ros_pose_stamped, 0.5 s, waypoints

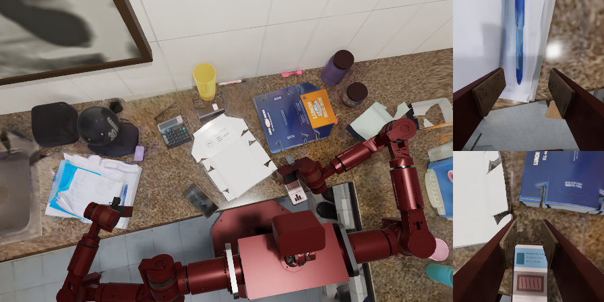R 350 -130 89, 49 13 -86, 25 -97 -1, 26. L 269 606 68, 2 0 -100, -23 -97 0, 49. Camera 164 163 1345, 22 -4 -98, -17 -99 0
right_pose: {position: {x: 0.3498, y: -0.1298, z: 0.0887}, orientation: {x: -0.957, y: -0.120, z: -0.262, w: 0.036}}
right_gripper: {position: 0.0256}
left_pose: {position: {x: 0.2688, y: 0.6061, z: 0.0680}, orientation: {x: -0.993, y: 0.118, z: -0.011, w: 0.000}}
left_gripper: {position: 0.0489}

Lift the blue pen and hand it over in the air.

right_pose: {position: {x: 0.3480, y: -0.1319, z: 0.0844}, orientation: {x: -0.957, y: -0.119, z: -0.261, w: 0.035}}
right_gripper: {position: 0.0260}
left_pose: {position: {x: 0.2765, y: 0.6172, z: 0.0593}, orientation: {x: -0.989, y: 0.144, z: -0.013, w: -0.003}}
left_gripper: {position: 0.0252}
